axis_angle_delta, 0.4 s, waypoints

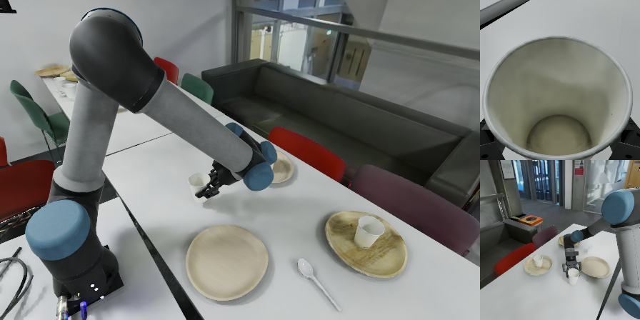R 404 95 89, -55 54 -64, 70 71 0, 65. Camera 87 -523 735, 49 63 -60, 80 -60 3

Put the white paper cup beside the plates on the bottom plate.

position: -3.2 -15.3 2.9; rotation: -0.29 -0.96 0.00 0.5
